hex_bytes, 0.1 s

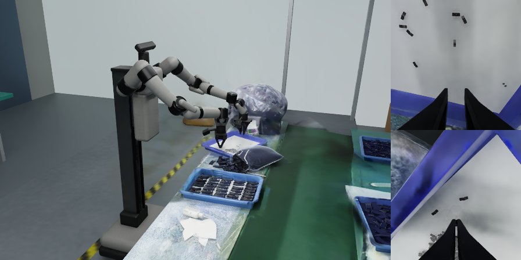R 151 802 1916, -1 100 0, 0 0 100, 2. L 296 761 2032, 0 100 1, -90 -1 43, 18. Camera 836, 0 34 94, 100 0 0

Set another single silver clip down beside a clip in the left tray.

7F97FA7F0800800800FCA800800800800800800C9F
